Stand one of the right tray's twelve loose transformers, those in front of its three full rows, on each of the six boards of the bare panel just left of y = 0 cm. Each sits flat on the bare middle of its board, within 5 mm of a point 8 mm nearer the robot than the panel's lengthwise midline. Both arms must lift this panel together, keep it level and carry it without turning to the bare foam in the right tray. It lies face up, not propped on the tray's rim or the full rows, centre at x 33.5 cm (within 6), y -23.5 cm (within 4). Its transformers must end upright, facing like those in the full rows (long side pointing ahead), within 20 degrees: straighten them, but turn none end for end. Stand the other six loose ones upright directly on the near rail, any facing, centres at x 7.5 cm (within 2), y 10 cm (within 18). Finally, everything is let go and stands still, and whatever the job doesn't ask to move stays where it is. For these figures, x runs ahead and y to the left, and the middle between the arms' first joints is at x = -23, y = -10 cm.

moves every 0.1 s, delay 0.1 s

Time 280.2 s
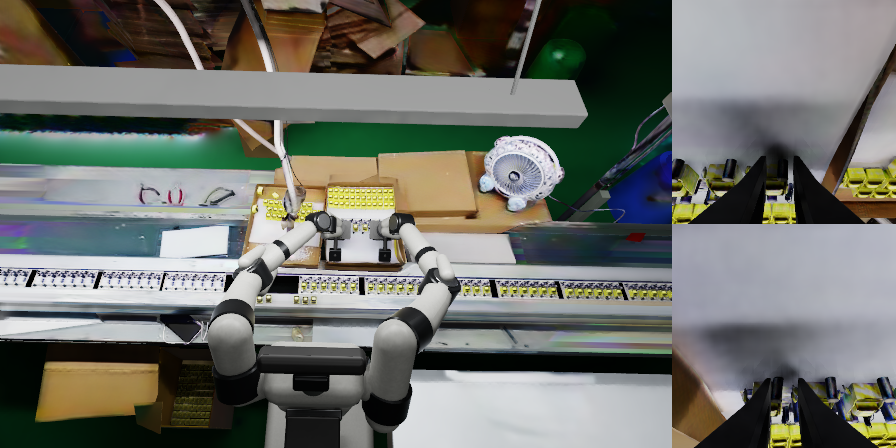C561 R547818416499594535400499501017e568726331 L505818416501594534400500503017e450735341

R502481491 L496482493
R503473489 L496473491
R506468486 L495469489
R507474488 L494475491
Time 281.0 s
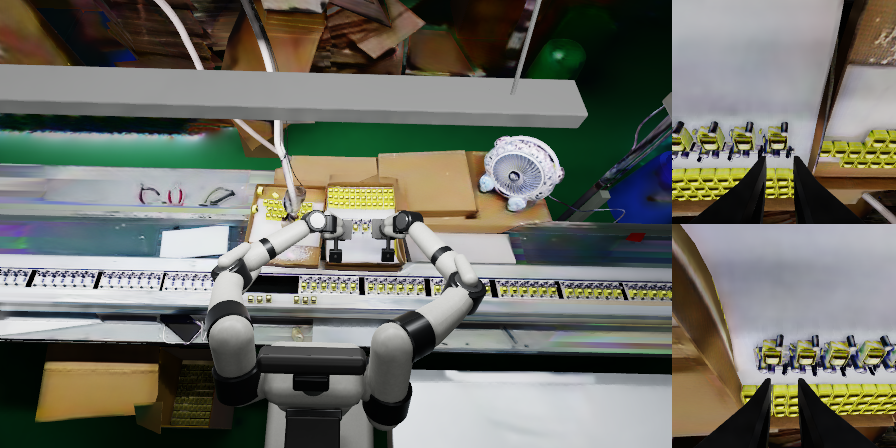C561 R547803410499594535400499501017e577715325 L505804409501594534400500502017e438732340

R502502497 L498499501
R501502497 L498499501
R501502498 L498499501
L498499501
hold
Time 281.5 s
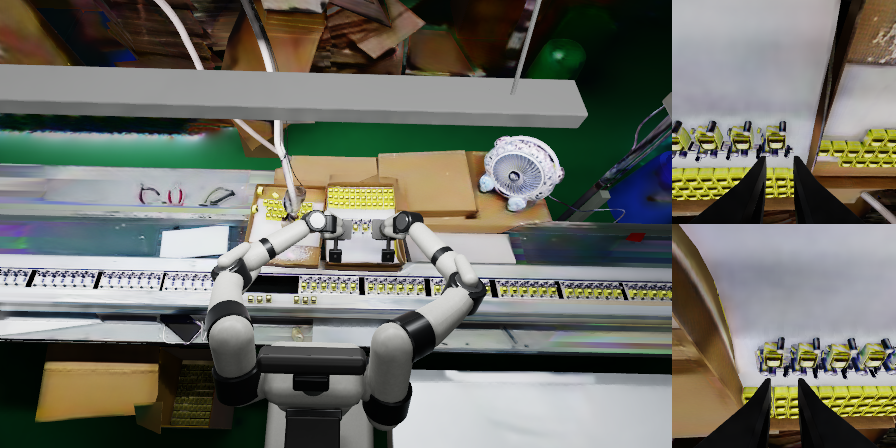C561 R547804409500594535400499501017e577715324 L505804409500594534400499502017e438731340

hold
hold
hold
hold
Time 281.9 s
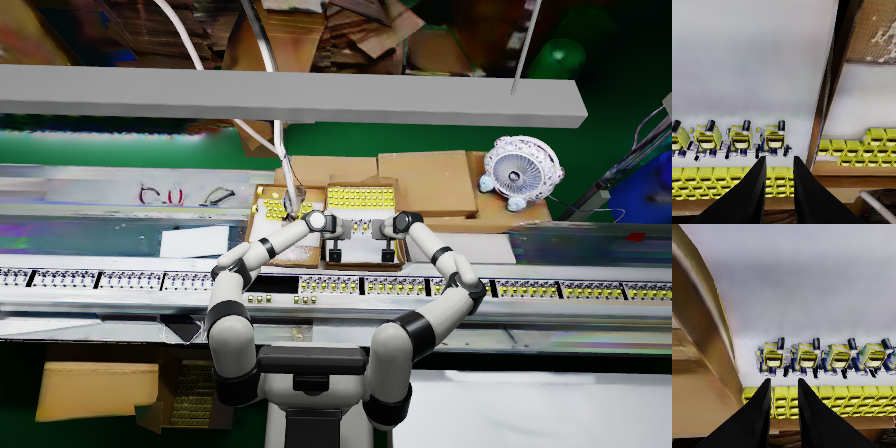C561 R547804409500594535400499501017e577715324 L505804409500594534400499502017e438731340

hold
hold
hold
hold
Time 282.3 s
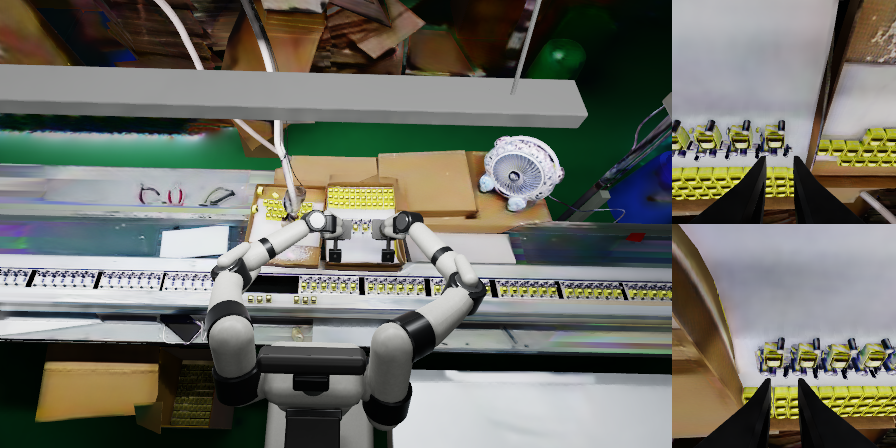C561 R547804409500594535400499501017e577715324 L505804409500594534400499502017e438731340

hold
hold
hold
hold
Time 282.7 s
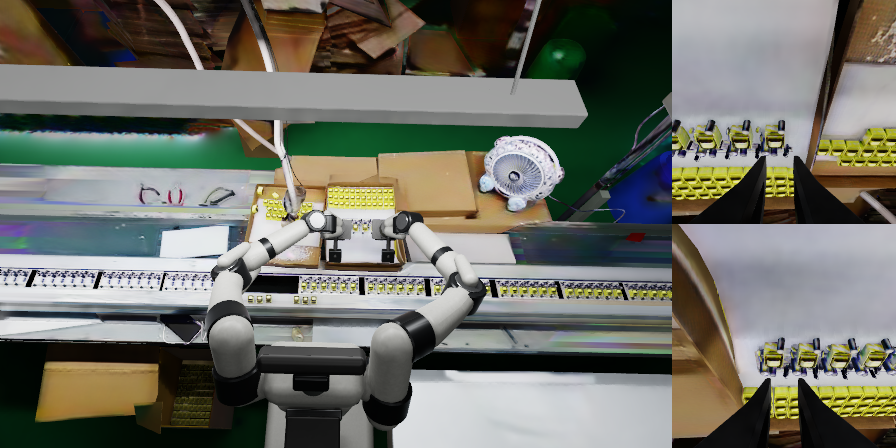C561 R547804409500594535400499501017e577715324 L505804409500594534400499502017e438731340

done
